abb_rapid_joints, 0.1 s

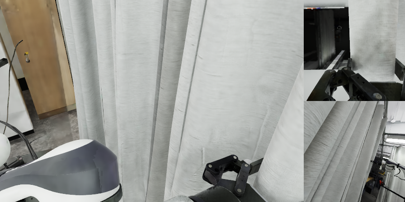R joints 68 -72 -77 -94 -18 149 -51, 592 -486 617, 97 17 -16, -17 99 0, 75. Camera 331 -636 962, 26 73 -64, 94 -34 0
MoveAbsJ [68.4,-71.8,-77.0,-93.7,-18.2,149.4,-51.0], vmax, fine, tool0;
g_MoveTo 74.6;

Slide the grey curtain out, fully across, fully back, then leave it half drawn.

MoveAbsJ [69.3,-71.5,-77.8,-91.1,-18.4,148.1,-51.5], vmax, fine, tool0;
g_MoveTo 34.7;
